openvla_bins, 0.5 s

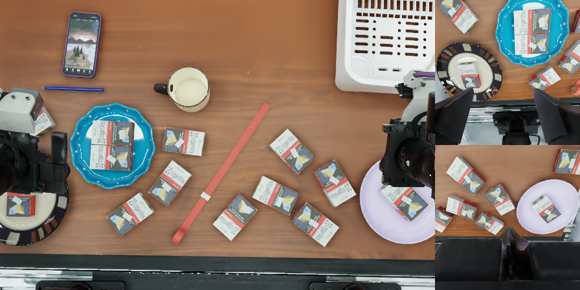R 287 30 614, 2 -22 98, 100 0 -2, 0. L -312 36 631, 0 -29 96, 99 11 4, 87. Camera 844, -2 -8 -100

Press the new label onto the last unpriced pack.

128 128 128 128 128 128 0 120 125 124 125 132 115 254
